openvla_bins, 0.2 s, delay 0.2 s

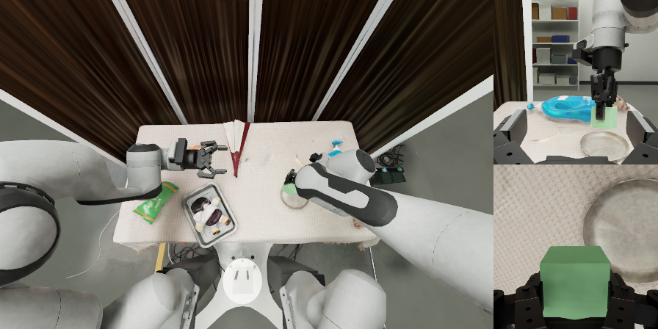R 189 89 759, -36 31 88, 80 58 13, 44. L -79 -19 682, 100 0 0, 0 93 -38, 85. Camera 861, 1 -38 -92

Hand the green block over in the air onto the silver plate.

134 137 140 123 146 126 13 128 128 128 128 128 128 255
